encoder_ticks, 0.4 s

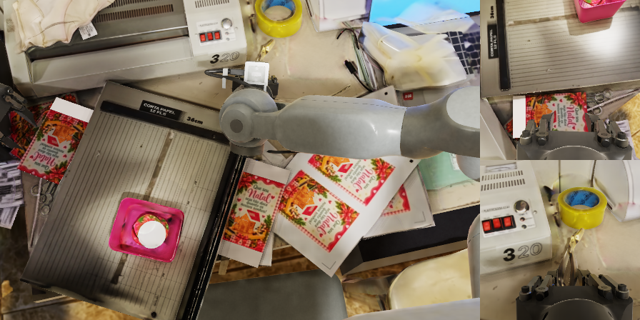R joints 10 70 -74 79 121 7 65, 651 -66 44, 66 -15 -73, -21 -98 1, 32. L joints -30 -37 74 -62 -12 -26 81, 529 394 147, -12 -19 -97, -85 53 0, 51. Camera 114 45 1022, 33 -5 -94, -14 -99 0
2163,2841,1203,2944,3428,2127,2791,32,1710,1628,2886,1345,1911,1750,2969,51

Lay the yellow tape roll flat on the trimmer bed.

2174,2830,1206,2969,3427,2134,2805,0,1710,1628,2886,1345,1911,1750,2969,50
